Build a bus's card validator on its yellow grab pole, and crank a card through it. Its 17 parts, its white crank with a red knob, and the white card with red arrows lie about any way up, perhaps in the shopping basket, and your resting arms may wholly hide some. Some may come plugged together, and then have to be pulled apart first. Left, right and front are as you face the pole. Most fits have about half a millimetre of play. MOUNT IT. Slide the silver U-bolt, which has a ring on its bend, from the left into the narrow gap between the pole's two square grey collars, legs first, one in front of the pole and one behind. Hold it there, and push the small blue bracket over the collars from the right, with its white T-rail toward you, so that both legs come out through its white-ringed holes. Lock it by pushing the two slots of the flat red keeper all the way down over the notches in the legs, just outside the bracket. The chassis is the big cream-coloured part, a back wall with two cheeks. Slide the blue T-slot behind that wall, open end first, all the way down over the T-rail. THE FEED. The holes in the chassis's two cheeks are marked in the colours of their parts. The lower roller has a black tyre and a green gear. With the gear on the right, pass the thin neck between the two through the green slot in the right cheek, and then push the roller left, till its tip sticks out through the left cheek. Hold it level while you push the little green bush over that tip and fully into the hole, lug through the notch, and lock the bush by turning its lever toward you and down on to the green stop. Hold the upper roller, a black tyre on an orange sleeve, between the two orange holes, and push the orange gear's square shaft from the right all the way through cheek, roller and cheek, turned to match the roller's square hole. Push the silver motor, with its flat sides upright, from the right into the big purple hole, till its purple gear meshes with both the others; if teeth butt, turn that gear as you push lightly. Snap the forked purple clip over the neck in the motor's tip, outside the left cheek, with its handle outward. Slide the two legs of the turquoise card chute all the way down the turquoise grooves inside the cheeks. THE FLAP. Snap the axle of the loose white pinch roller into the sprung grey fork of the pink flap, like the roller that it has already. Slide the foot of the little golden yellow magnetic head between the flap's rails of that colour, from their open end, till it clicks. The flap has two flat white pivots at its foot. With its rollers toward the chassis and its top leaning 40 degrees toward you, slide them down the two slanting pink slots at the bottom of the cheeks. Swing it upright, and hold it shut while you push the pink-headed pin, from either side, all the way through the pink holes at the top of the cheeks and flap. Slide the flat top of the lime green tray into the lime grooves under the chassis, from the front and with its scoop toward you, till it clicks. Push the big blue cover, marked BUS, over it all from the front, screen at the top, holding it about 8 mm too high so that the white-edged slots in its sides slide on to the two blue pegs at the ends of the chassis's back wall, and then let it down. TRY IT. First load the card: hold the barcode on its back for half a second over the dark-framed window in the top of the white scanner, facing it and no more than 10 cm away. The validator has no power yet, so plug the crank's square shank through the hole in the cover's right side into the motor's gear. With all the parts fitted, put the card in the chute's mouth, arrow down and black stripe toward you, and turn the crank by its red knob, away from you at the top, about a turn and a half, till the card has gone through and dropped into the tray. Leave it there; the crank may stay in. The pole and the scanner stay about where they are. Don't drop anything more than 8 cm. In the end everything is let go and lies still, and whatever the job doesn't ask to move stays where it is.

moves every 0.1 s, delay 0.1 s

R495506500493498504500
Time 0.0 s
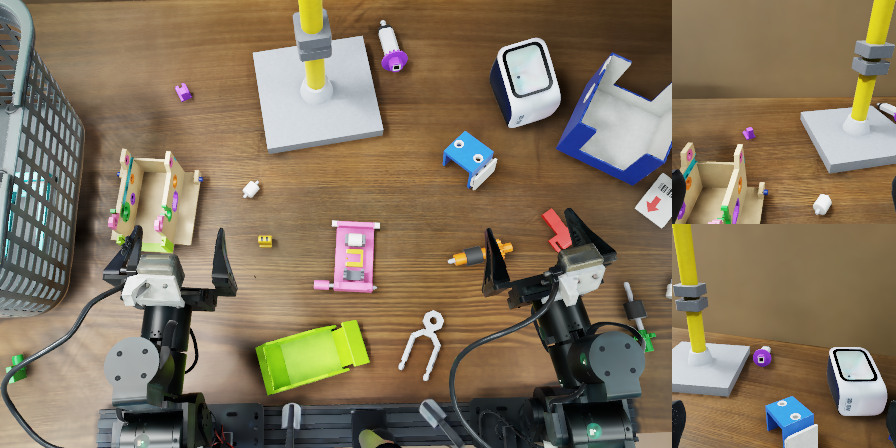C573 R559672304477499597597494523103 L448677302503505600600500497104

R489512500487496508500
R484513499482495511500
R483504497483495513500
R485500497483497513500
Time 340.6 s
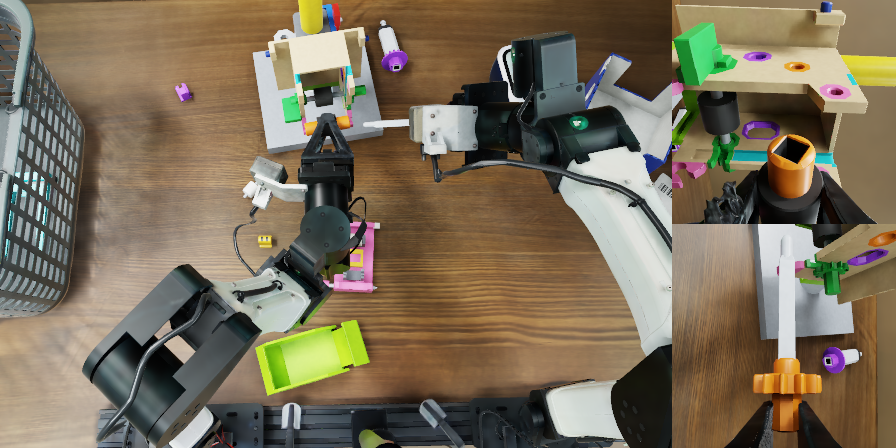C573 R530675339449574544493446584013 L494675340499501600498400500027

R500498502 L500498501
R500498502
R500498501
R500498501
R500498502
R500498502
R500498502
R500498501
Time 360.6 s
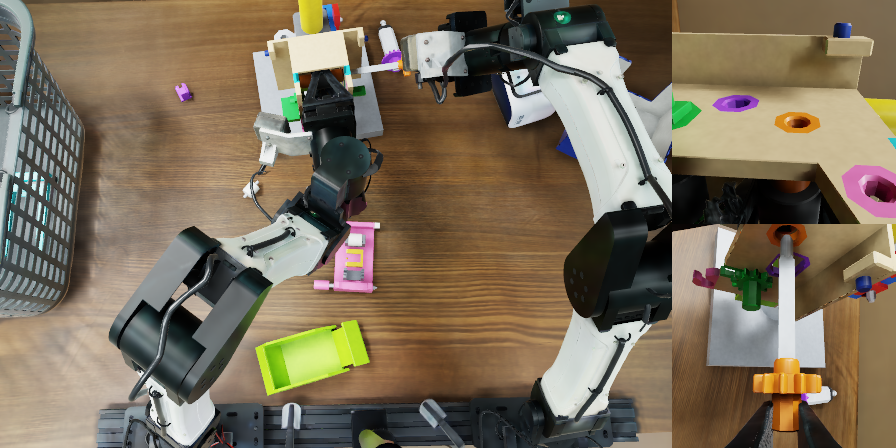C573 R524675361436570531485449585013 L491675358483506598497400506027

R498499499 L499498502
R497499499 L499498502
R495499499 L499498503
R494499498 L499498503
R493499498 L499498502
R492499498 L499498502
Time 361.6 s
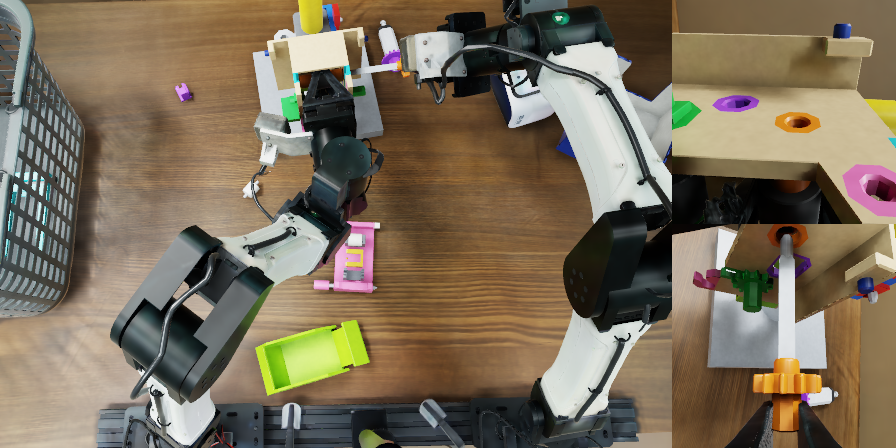C573 R523675361435570531486449585013 L491675358482506598497400505027

R487499497 L499498502
R494499498 L499498502
R498498499 L499498501
R499498499 L499498501
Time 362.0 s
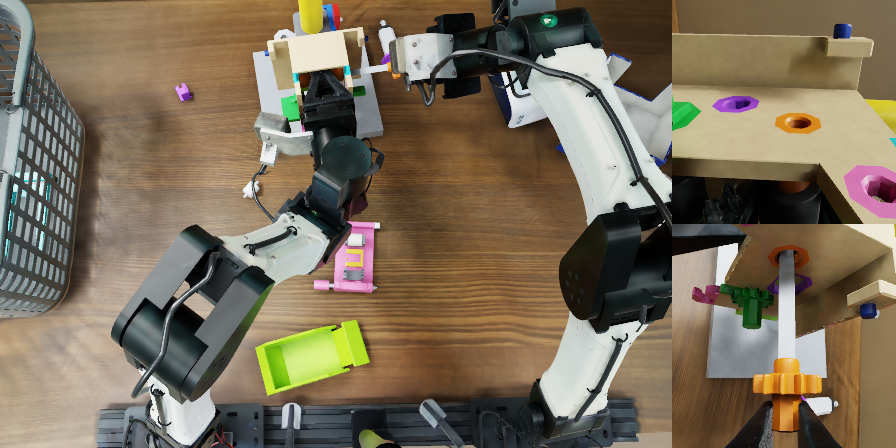C573 R520675360435570530485449585013 L491675358482506598497400505027

R499498499 L499498501
R499498499 L499498501
L499498501
R499498499 L500498501
R499498499 L500498501
L500498501
L500498501
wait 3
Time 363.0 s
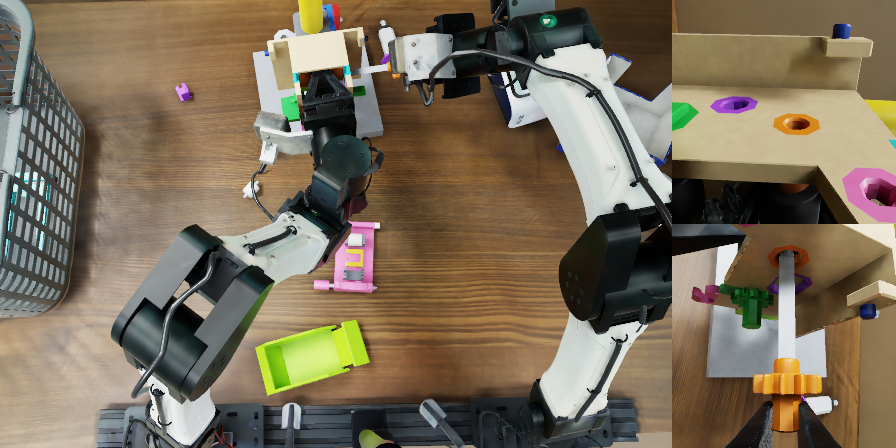C573 R520675360436570531485449585013 L491675358482506598497400505027

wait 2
R498499500
R497499499 L500498500
R495499499 L500498500
R494499499 L500498500
R494499499 L500498500
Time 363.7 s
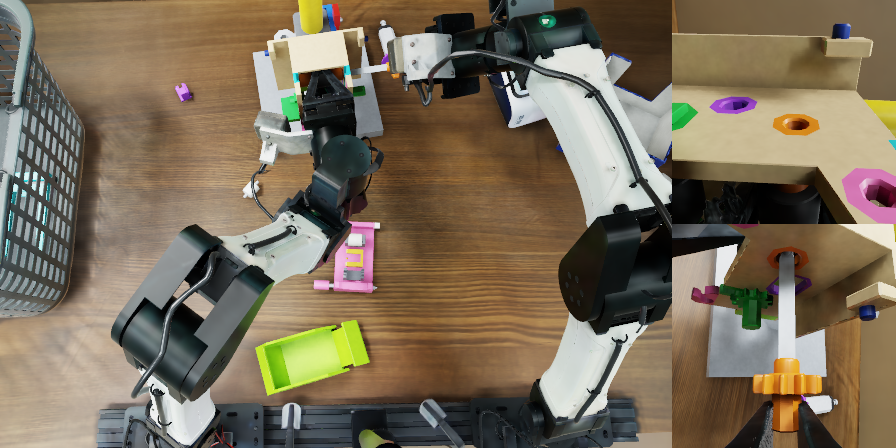C573 R520675360436570531485449585013 L491674358482506598497400505027

R494500499 L500498500
R495500499 L500498500
R496500499 L500497500
R495500499 L500497500
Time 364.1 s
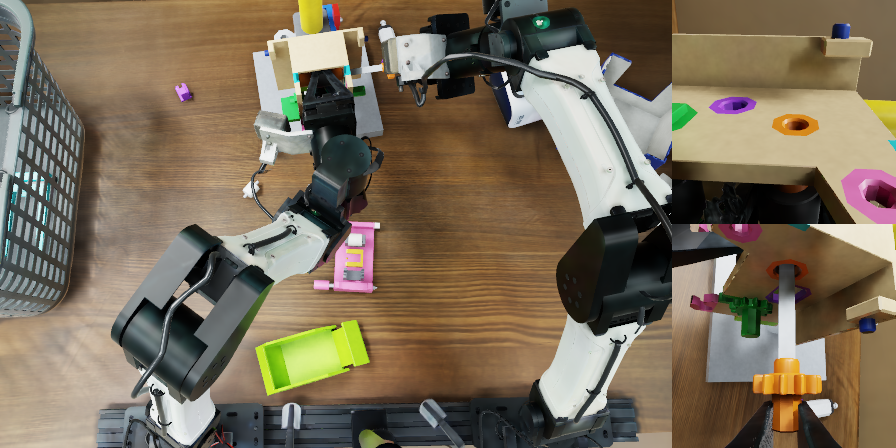C573 R518675360436571531485449585013 L491674358482506598498400505027

R493500499 L500498500
R491500498 L500497499
R489500498 L500498499
R490500498 L500498499
R490500498 L500498499
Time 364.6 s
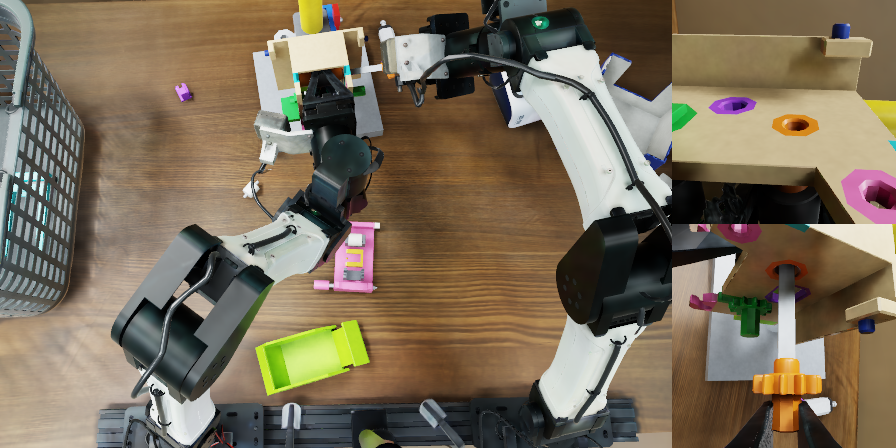C573 R518675360437571532485449584013 L491674358482506598498400505027

R490501498 L500498499
R490501498 L500498499
R490501498 L500498499
R490501498 L500498500
R490501498 L500498500
R490501498 L500498499
R490501498 L500498499
R490501498
R490501498
R490501498
R490501498
R493501498495499502490
R496501499491499501490
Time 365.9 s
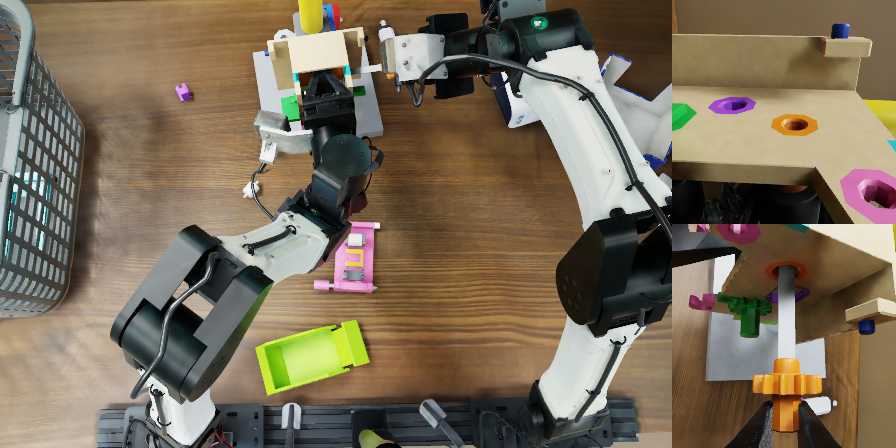C573 R518675360438572532486449585013 L491674358482506598498400506027

R496500500490499501490
R495502502490498502490
R495502502499497504490
R494502503507497505490
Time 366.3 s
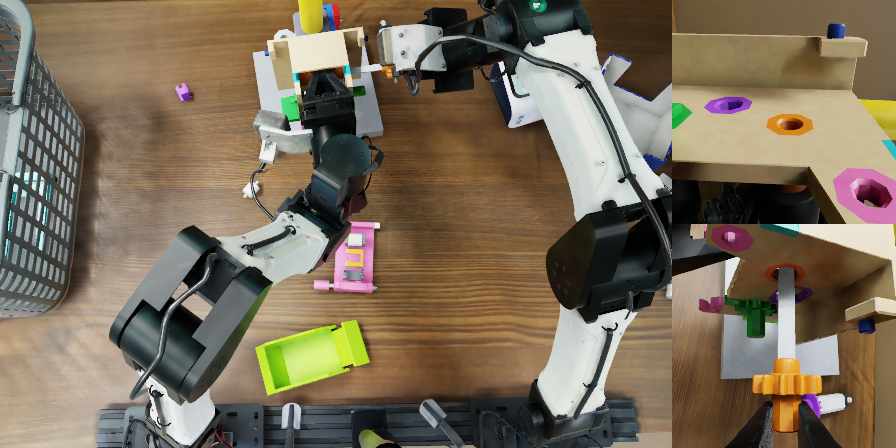C573 R518674360440575526486457589013 L491674358482506598498400505027

R495503500512496505490
R501500499515499503490
R506500499512500502490
R506500499508500501490
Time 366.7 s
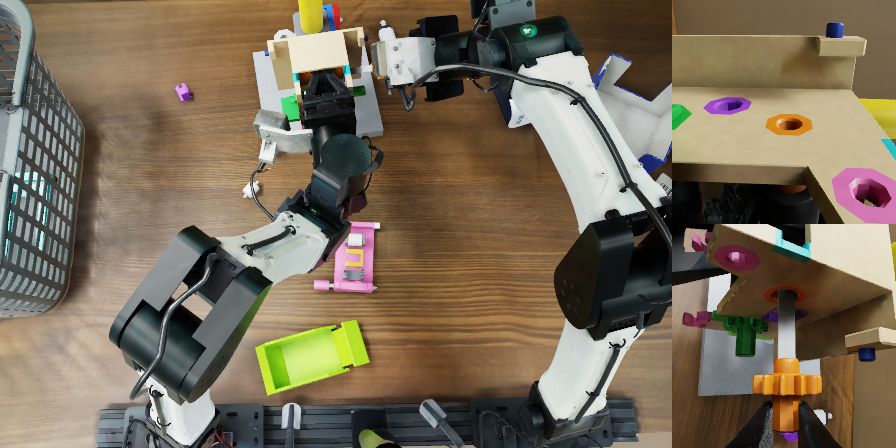C573 R514675360435567535486444581013 L491674358482506598499400506027

R505500499500500499490
R505500499495499498490
R504498501494499498490
R502501502494499499490 L499503500
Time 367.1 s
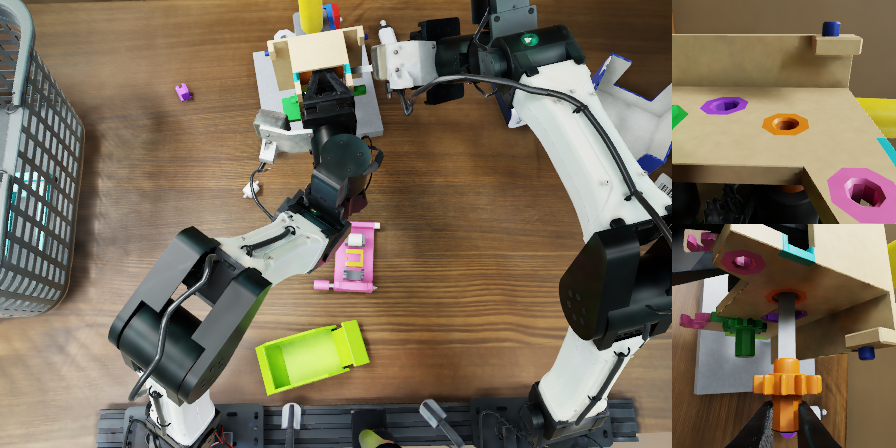C573 R515674359437569535486445583013 L492673358482505598497400505027

R502502502496498501490 L499503500
R502503502497498501490 L499503500
R502503502498498502490 L499503500
R502503502498498502490 L499503500
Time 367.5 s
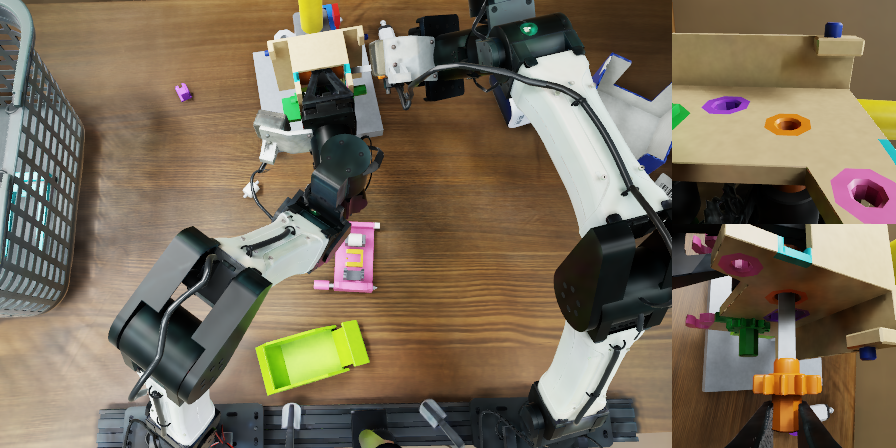C573 R515674359437571533486448584013 L491673358482505598496400505027

R502503502499498502490 L499502500
R502503502 L499502500
R502502502 L500502501
R502502501 L500502501
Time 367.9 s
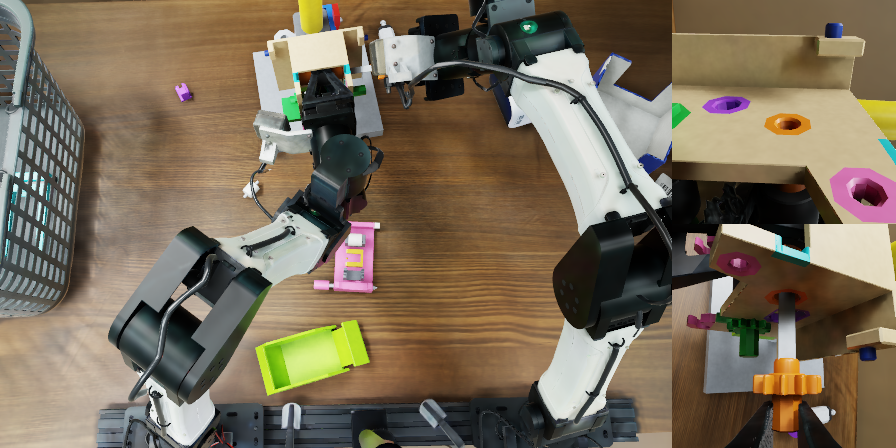C573 R515674359436570532485448584013 L491674358482505598496400505027

R502501502
R502501501
R502501501
R502501501
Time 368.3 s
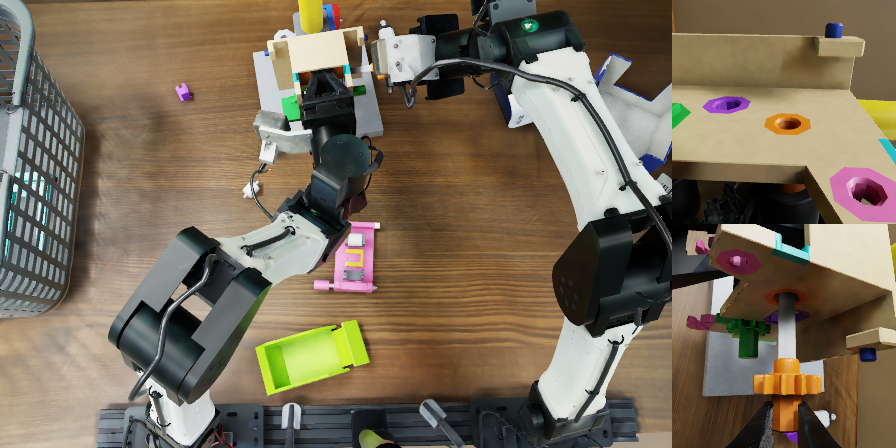C573 R514674359435569531485448584013 L491674358482505598497400505027

R502501501
R502501501
R502501501
hold
R499501500
R497501499
R495501499499501499490
R492501498
R489501498
R486501498
R486502497
R484502496
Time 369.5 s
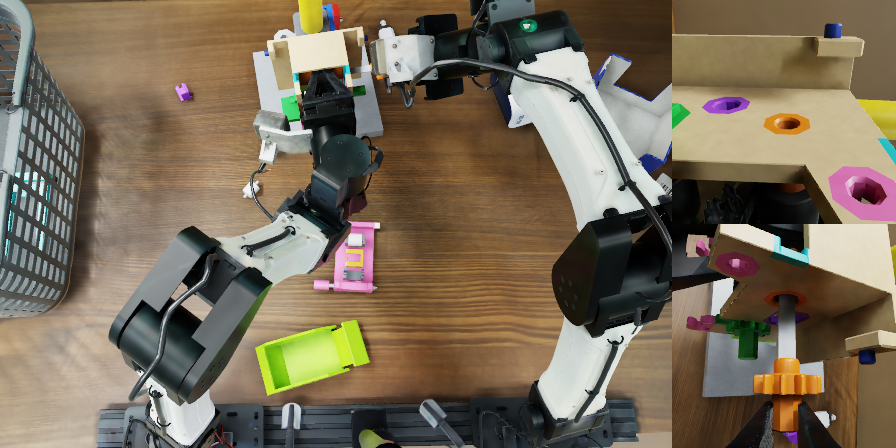C573 R514674359435570531485449584013 L491674358482505598497400505027

R483502496
R483502496
R484502497
R486502497
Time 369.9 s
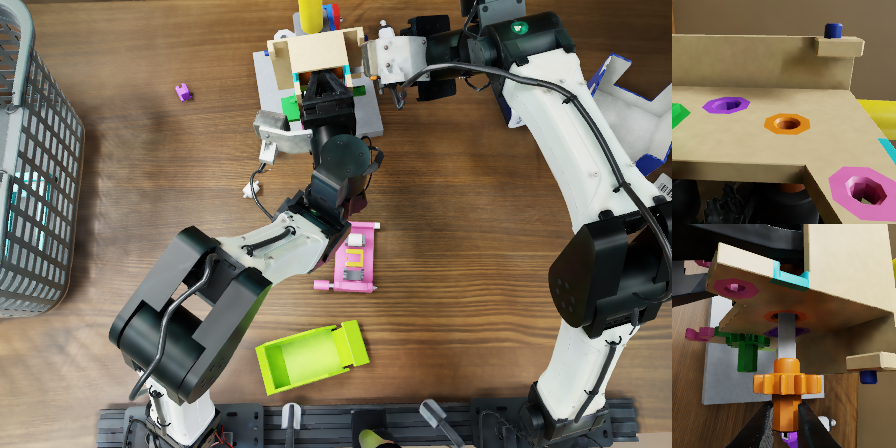C573 R511674359436570531485448584013 L491674358482505598497400505027

R488502497
R489501498
R490501498
R489501497
R490501497
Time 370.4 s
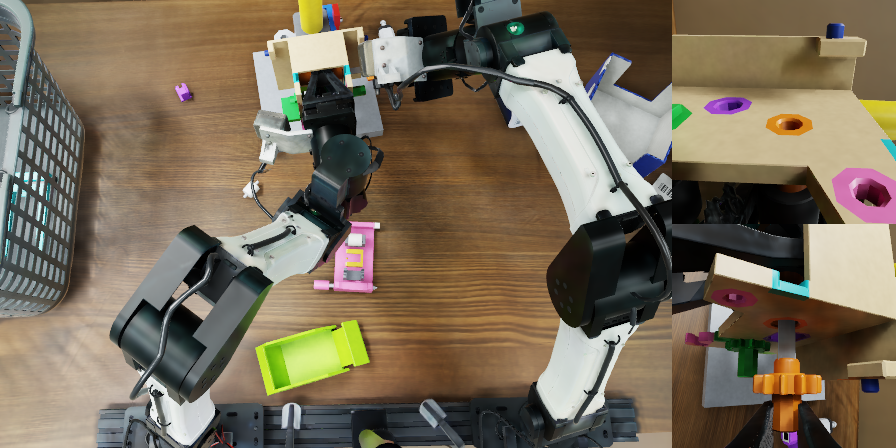C573 R510674359436570531485449584013 L491674358482505598497400505027

R492501498
R495501498
R497501499
R498501499
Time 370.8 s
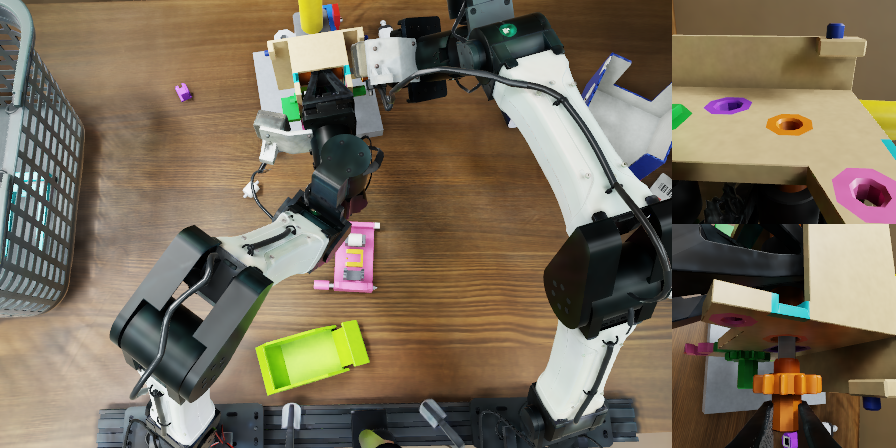C573 R509674359436570531485449585013 L491674358482505598497400505027

R498501499
R498501499
R498501499
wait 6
R497501499
R495500498499499500490
R494500498
R494500498
R499499499
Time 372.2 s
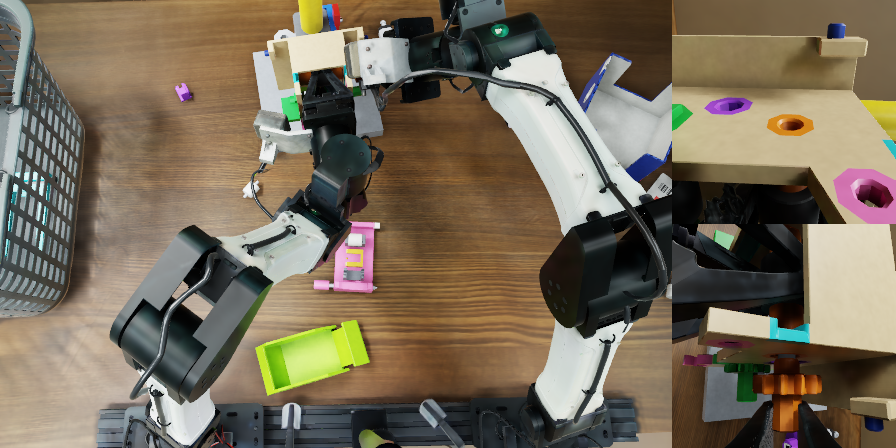C573 R506675358436571531485449585013 L491674358482506598497400505027

R499499499
R498499499
R497500498
R496500498
R494500498
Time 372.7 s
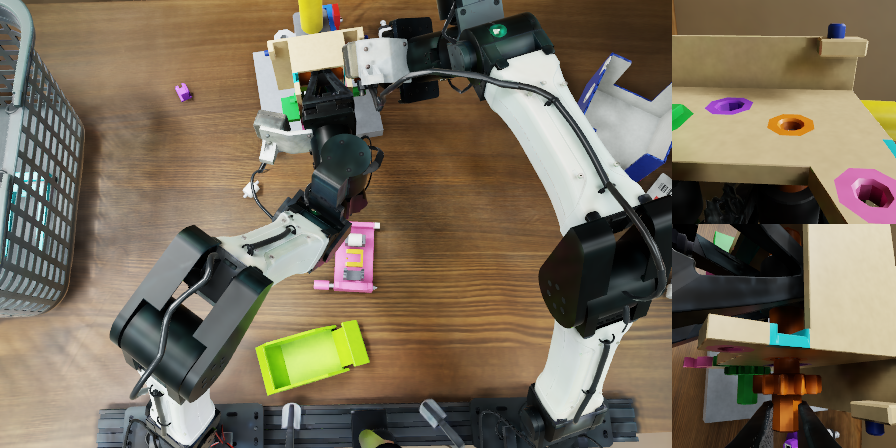C573 R506675358436571531485450585013 L491674358482506598497400505027

R492500498
R490500497
R490500497
R491500497
R491500497
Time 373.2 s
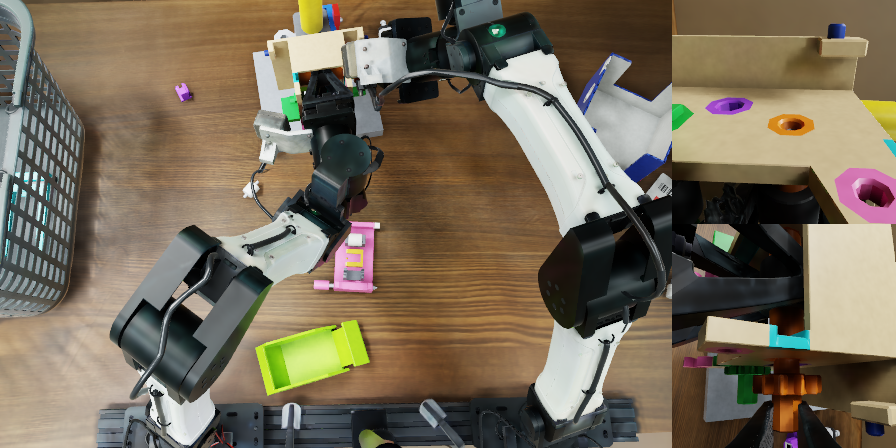C573 R506675358437571531485450585012 L491674358482506598497400505027

R490500497
R490500497
R490500497
R491500497
R490500497
R490500497
R491500497
R490500497
R491500497
R491500497
R493499498 L500500500500500500514
R496498498 L500499500500500500510
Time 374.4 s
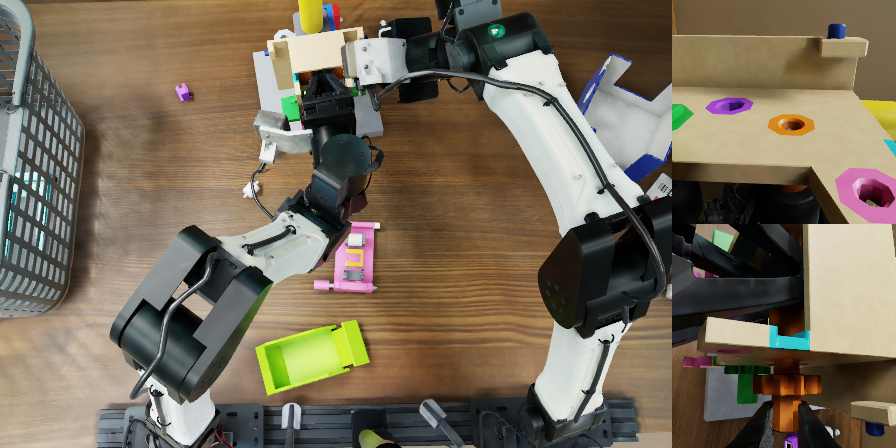C573 R506675358437572531485450585013 L491674358481506598497400505031

R498497499 L503500491500501500505
R502496500 L508500483
R502496500 L509501475
R502496500 L510501470
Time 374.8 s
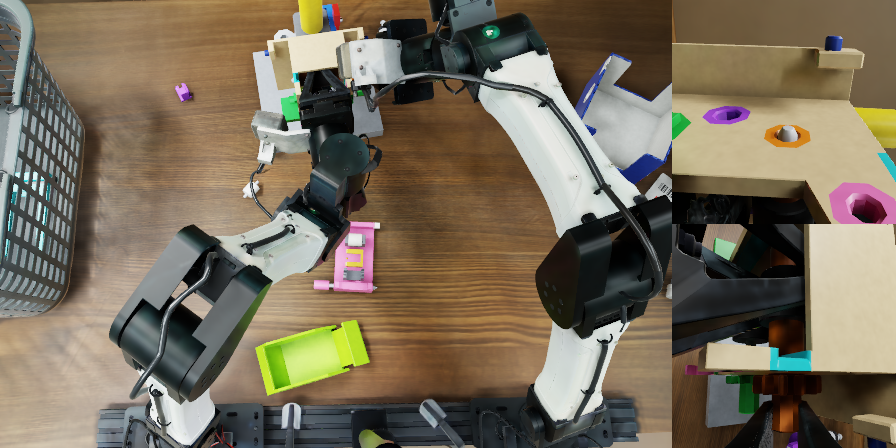C573 R505675358437572531485451586013 L490674357479505598496400504036

R501496499 L509501470
R502496500 L512502473499504501500
R501496500 L514503475499505501500
R501495500 L515504477498506502500
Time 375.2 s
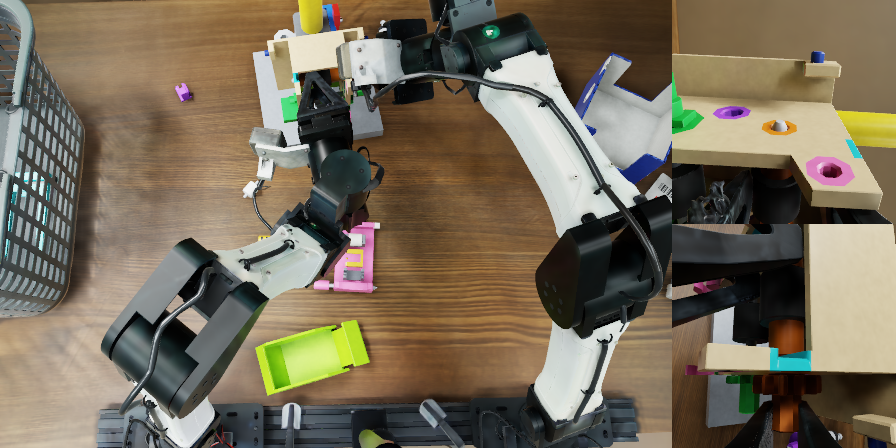C573 R505675358437572530485451586013 L489672352476504597495400503036

R501496500 L515505481498506502500
R499496500507499502490 L514504485498507502500
R498496499513498503490 L514505487498507502500
R498497498513499502490 L515505488498507502500
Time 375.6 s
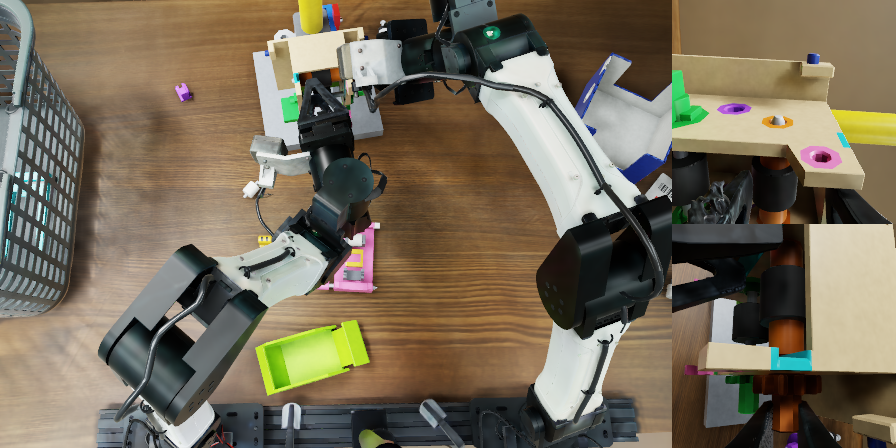C573 R505675358436569533485446583013 L489672350475504597494400503036

R498497498511500501490 L515505488498507503500
R499497498500500500490 L515505488498507503500
R499498498490501498490 L513504491498506502500
R498496499484501497490 L509502496499505502500
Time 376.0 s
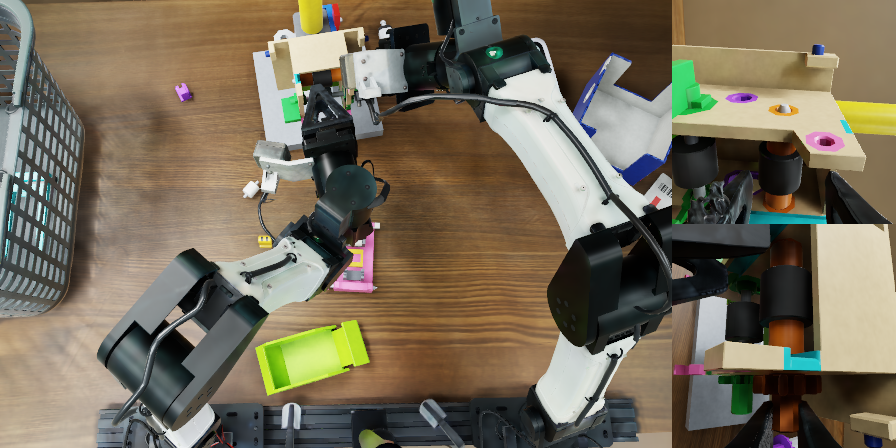C573 R505675358436569534484445582013 L491673348478505597495400504036

R497496500482501498490 L505502498499503502500
R495497500490501500490 L504503499499503502500
R494497500498500501490 L503502500
R494498499505500502490 L502501500
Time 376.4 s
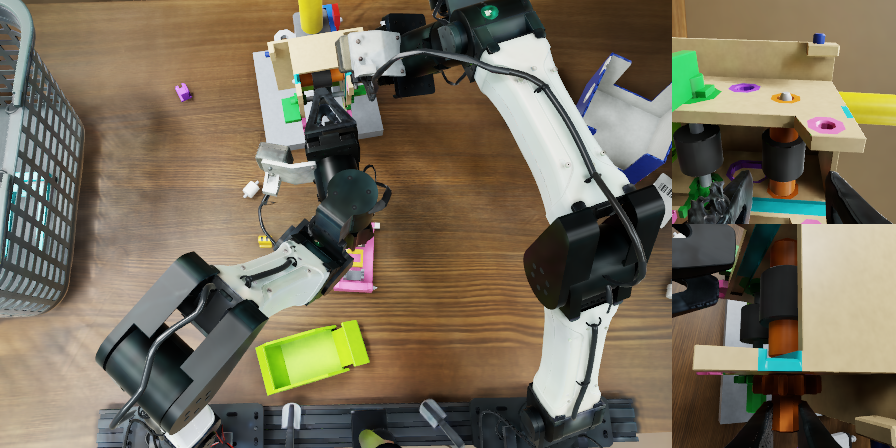C573 R505675358439575524483458589013 L492674347480505598496400504036

R494498499510500503490
R494499498509500502490
R494499498505500501490
R494499498503500500490
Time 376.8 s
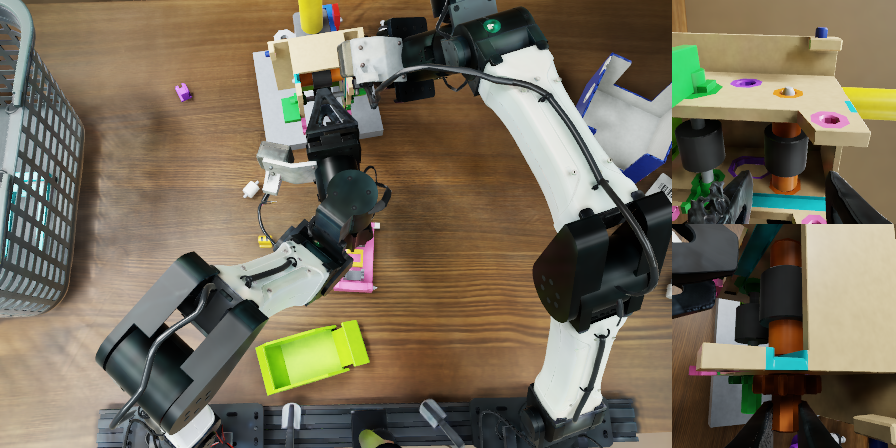C573 R505675358437572528484452586013 L493674347481505598497400505036

R494499498
R494499498
R494499498
R494499498
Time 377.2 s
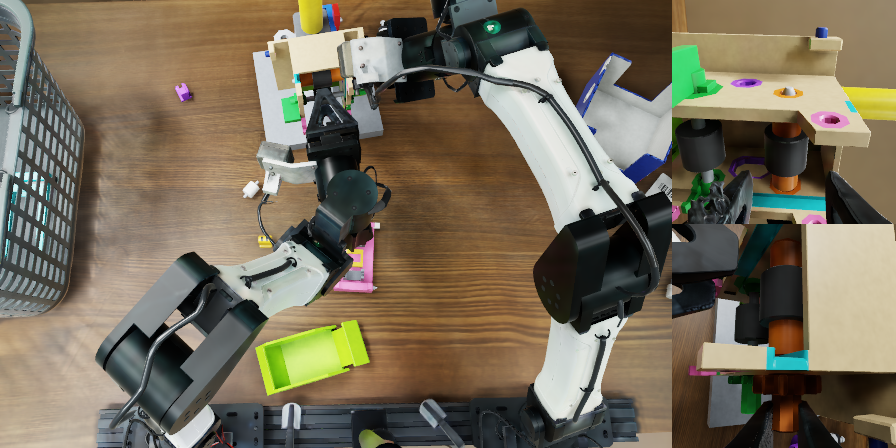C573 R505675358437572529484452586013 L493674347481505598497400505036

R494499498
R494499498
R494499498
R494499498
R494499498
R494499498
R498500499501500500490
R502501501499500500490
R502501501500500500514
R501500501500500501514
R502501501500501500511
R505502504
R505502504501503499500
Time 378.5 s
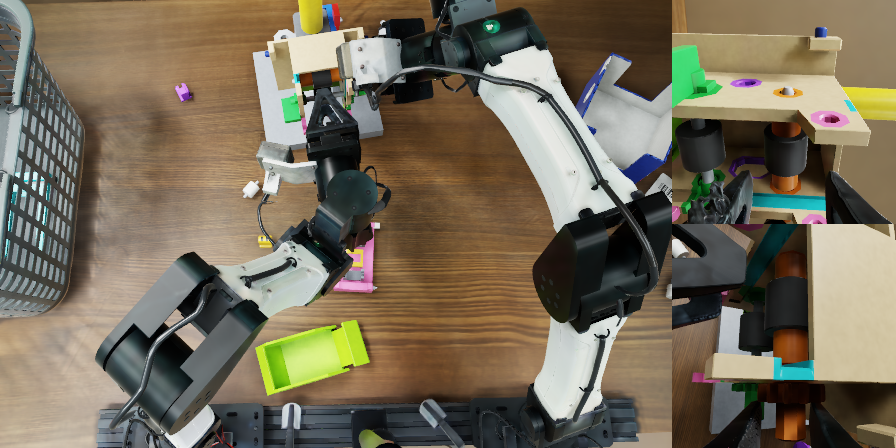C573 R504675357435571527483452586025 L493674347481505598497400505036

R505502504501503499500
R509497502501503499500
R512492500
R520484496
R526475493
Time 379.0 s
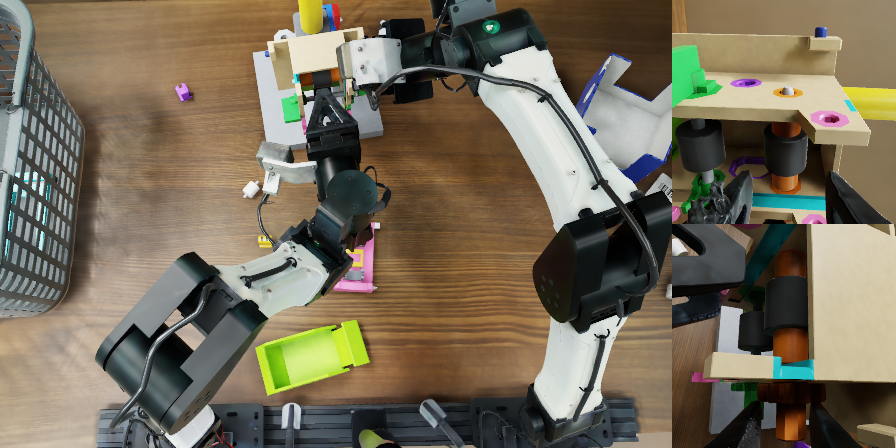C573 R504675356435572525483454587025 L493674347481505598497400505036

R523474496503502499500
R521474498504503499500
R519476499504503499500
R517479500504504499500
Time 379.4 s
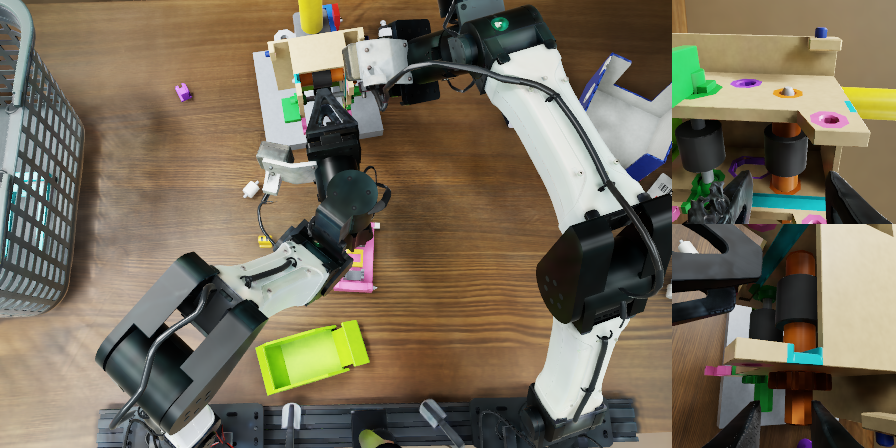C573 R506673355434571524482454587026 L493674347481505598497400505036

R516480500504504499500
R516480501503504499500
R513483502504504499500
R507491505504502499500
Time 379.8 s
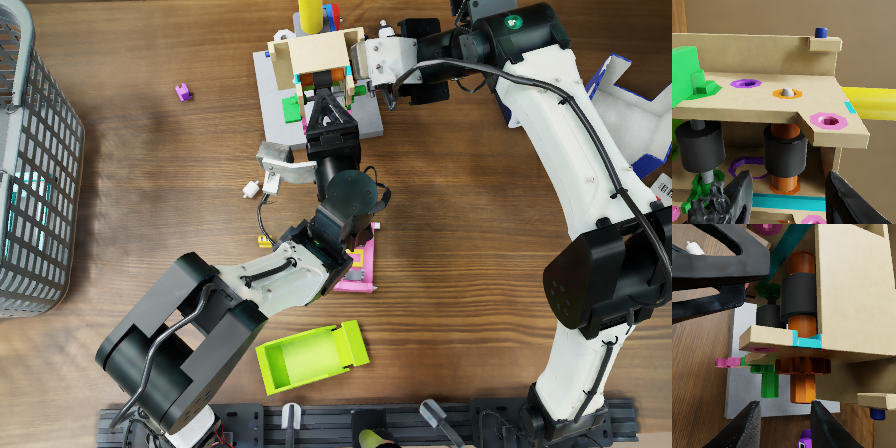C573 R509670354435571526484454587026 L493674347481505598497400505036

R503497505503502498500
R502500504
R501501504
R500500502
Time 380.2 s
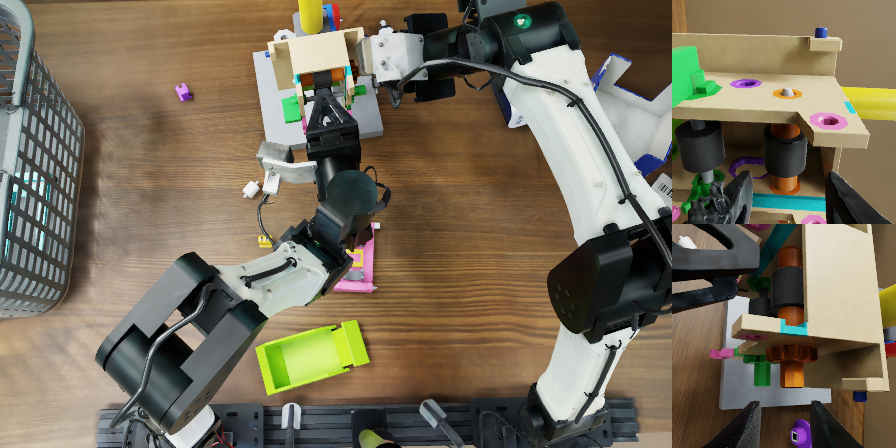C573 R510669355436572528484452586026 L493674347481505598497400505036

hold
hold
hold
R507495499498505501500 L504495487
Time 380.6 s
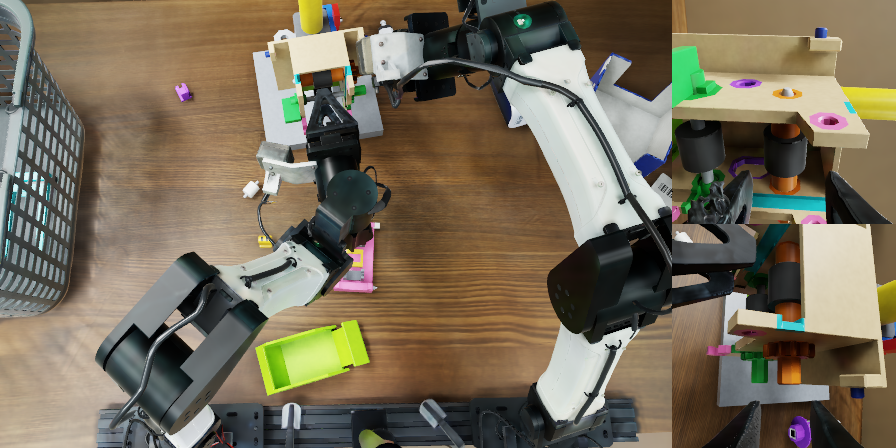C573 R510669355437572529484452586026 L493674347481505598497400505036

R515490499496510502500 L508490473499500501500
R515490499496511502500 L508490474
R513494499495514502500 L500486472498498504500
R508503499493516503500 L492488470496496509500
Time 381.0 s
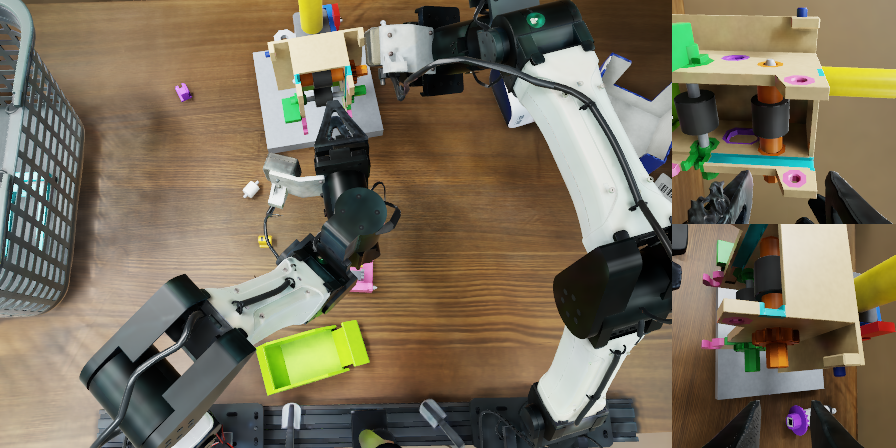C573 R513664356438571534492451587026 L496670339484506598499400506036

R507510499492516503500 L491486470496496509500
R507515500490519504500 L483485483496496513500
R507516501490522505500 L474490494493496518500
R508517502489525506521 L467494505491497523487
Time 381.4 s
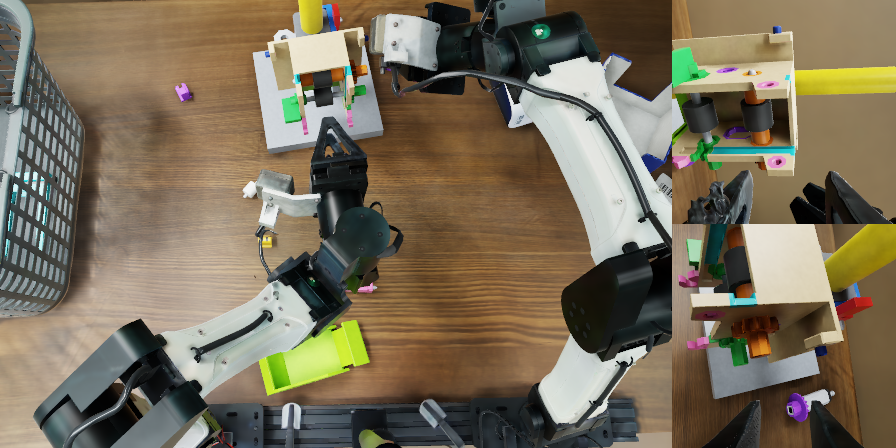C573 R515665359442569543509454588026 L493665332482510598511401512036

R507517502489526507521 L464494514491497523487
R505519503489526509511 L463497521490499524494
R504522503489526510500 L466499524488502524500
R501520498490518507500 L480497518492503516500
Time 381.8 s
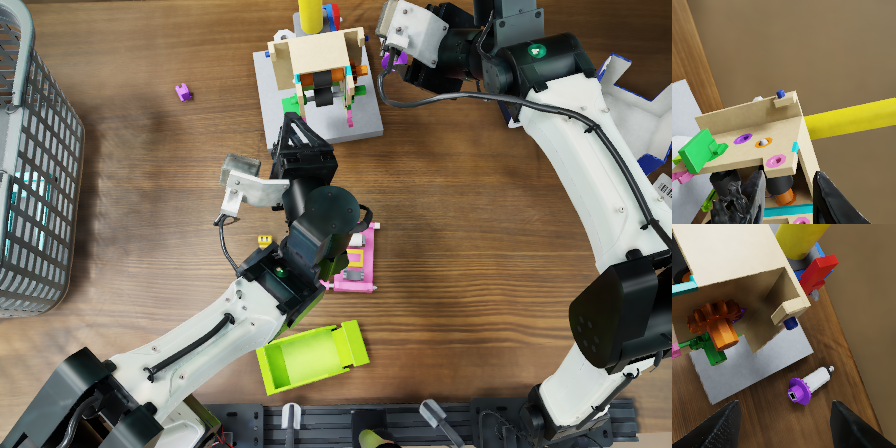C573 R518668363448566554535459584047 L478665336473516595533409525024

R501522499490518507500 L484493519493504515500
R500522503491520508500 L481492523491504516500
R501526505491522510500 L472495527488503519500
R502530506490524511500 L472496527488504519500
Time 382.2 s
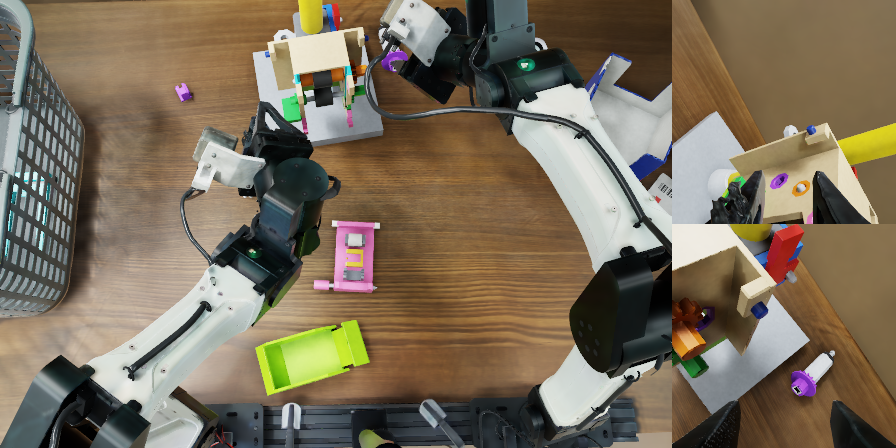C573 R519671366453564560554467577047 L469667341471524593548420535024

R503535507490524512500 L475500527487506518500
R502539508489524513500 L477506528485506519500
R503546509488524513500 L479512530484507518500
R503554510488524513500 L480518530483507518500
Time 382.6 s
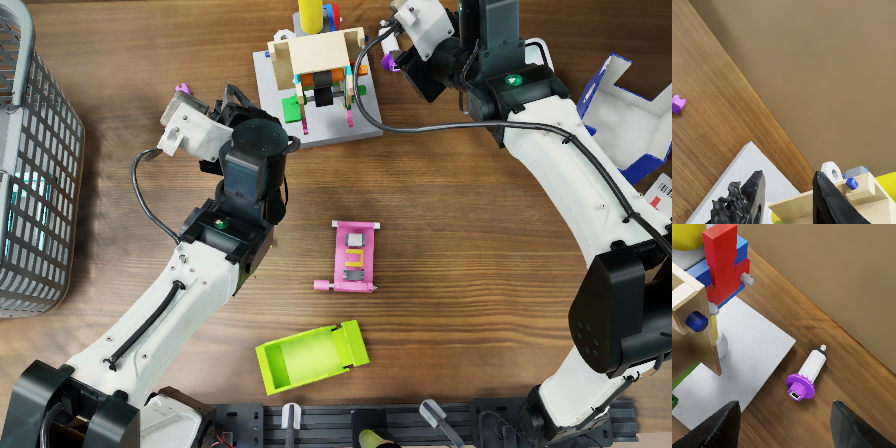C573 R521673372458558570574477563047 L459668348468532589562435545024

R503563510487524513500 L479523530482508518500
R504567508486523513500 L480524531482508517500
R504565507487523514500 L481528531481508516500
R504563507488522514500 L482530531481508515500
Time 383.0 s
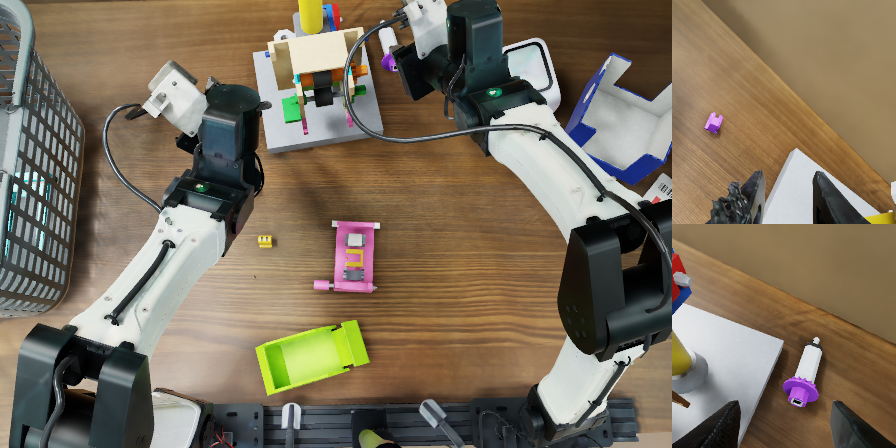C573 R523684378466555576589492546047 L451676355467545583573457553024

R502554502489517510500 L488522525487506511500
R502555501489515510500 L488524523488506510500
R502556503491516510500 L485527524486506509500
R501555501491514509500 L484527522487505508500
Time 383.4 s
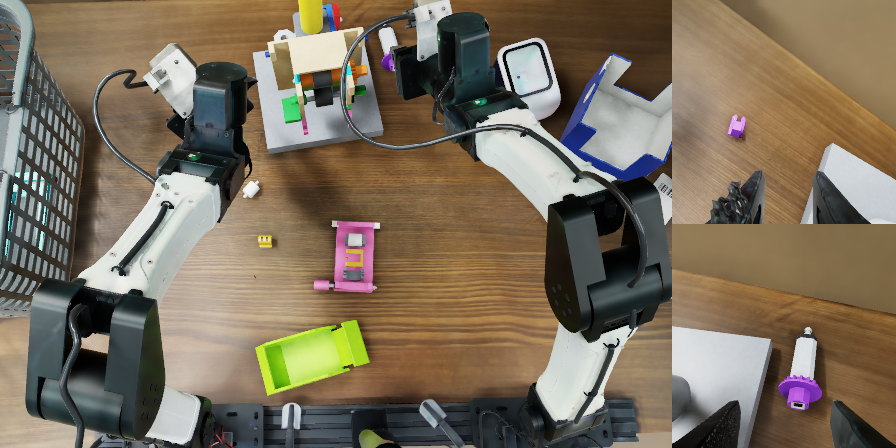C573 R525692383471553580595506531047 L447685361466553577580473554024

R501559500490512507500 L483531522487506508500
R499555501491509505500 L483532522486506508500
R497551502493508504500 L482533522486506508500
R497541499493505502500 L481535520487506507500
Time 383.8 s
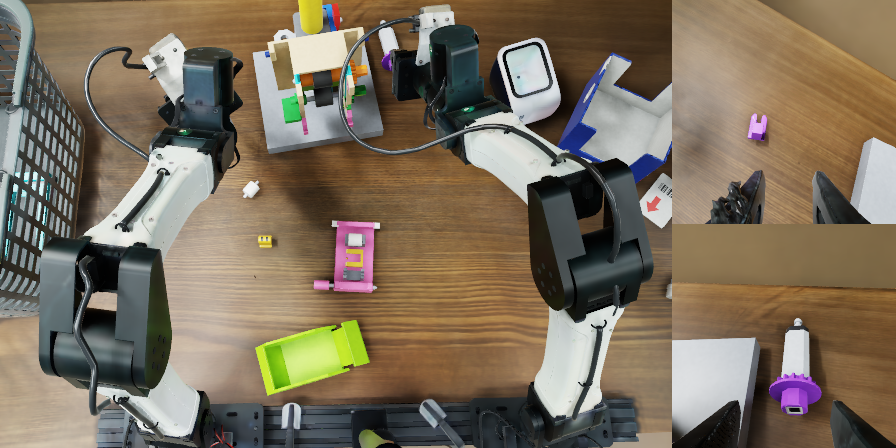C573 R526703385475554580597514521047 L442695366465562571584487553024

R496529497495503501500 L483533518489505505500
R496520497496502500500 L484530516490505504500
R495518497497501500500 L487526514492504504500
R495519496496501499500 L490519512494503503500
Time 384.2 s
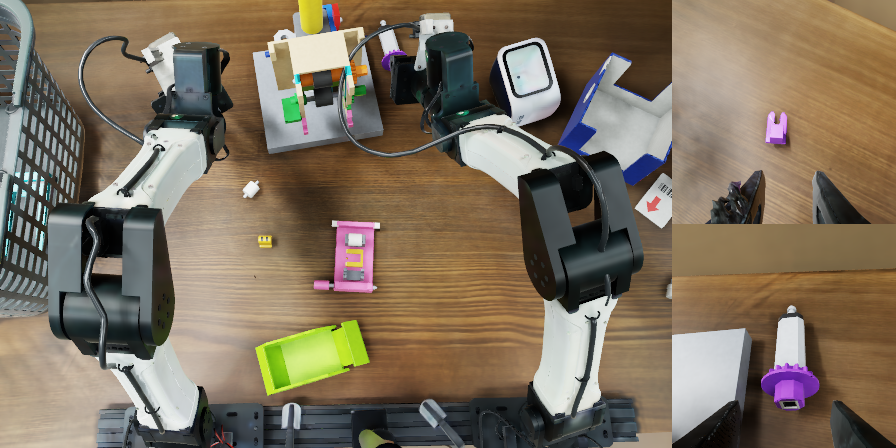C573 R527705385476555580597516518047 L437704369465567566586496550024

R495519496496501499500 L492517512496502502500
R496517496497501499500 L492516511496502501500
R498512498 L491516511497501501500
R500506499 L491516510497501501500
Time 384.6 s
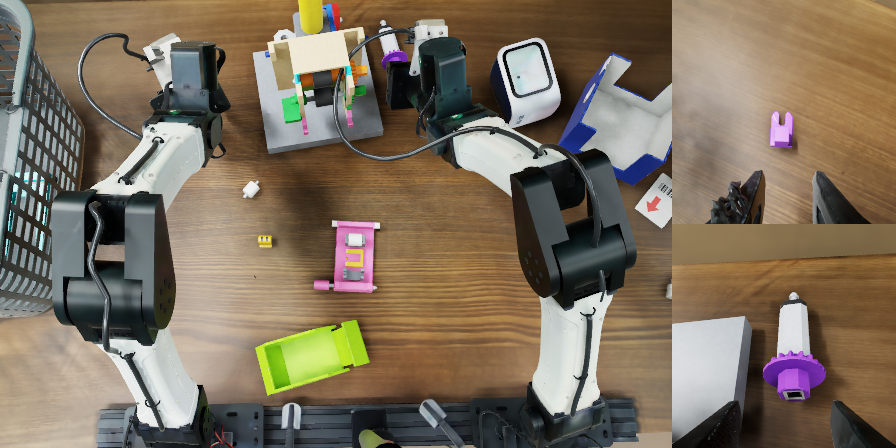C573 R525710385477557579597515517047 L436707371466569564588499548024

R501502500 L492515510
L493514511
L493513512499500501500
L493511511
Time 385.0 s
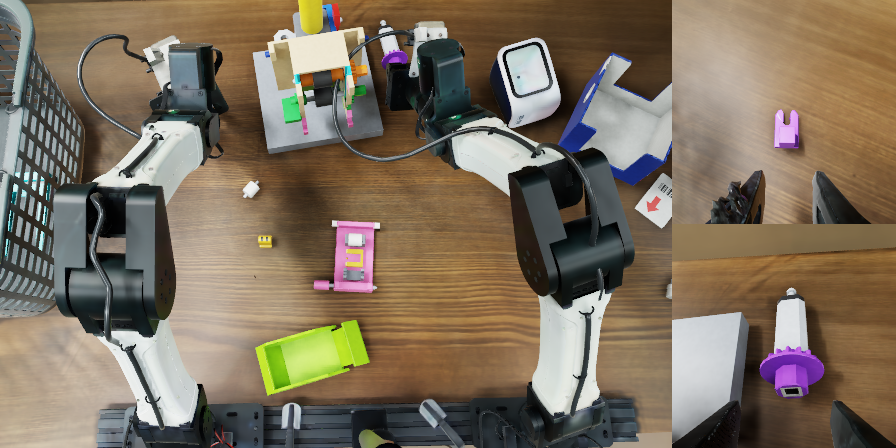C573 R525710385478557579597515517047 L435710371466570563588500548024

L493508509
L494506508
L494506508
L495506508
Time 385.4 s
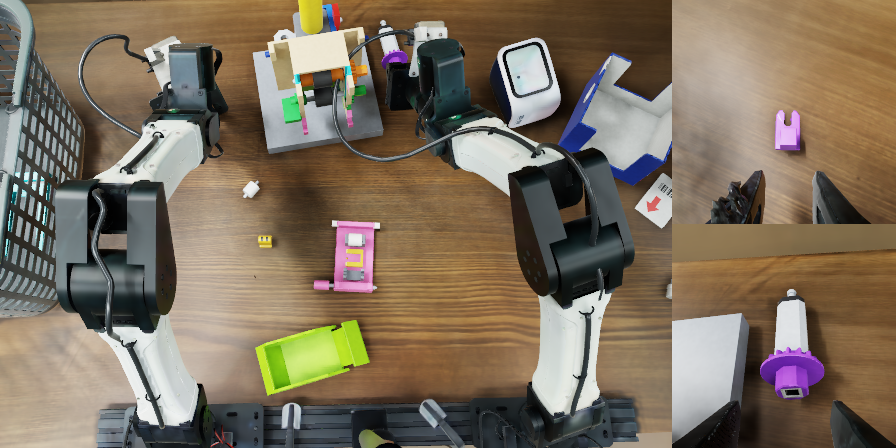C573 R525710385478557579597515517047 L435711372466570563588501547024

L495506508
L496506505
L498503503
L499501502
